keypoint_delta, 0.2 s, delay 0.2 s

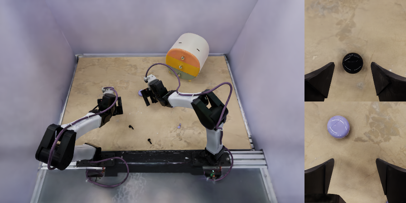R 3 907 543, -35 69 64, 86 -3 51, 90. L -237 906 454, -8 71 70, 99 -1 12, 77. Camera 950, 0 87 49, 100 0 0

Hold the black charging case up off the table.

L501509501493499501503499500
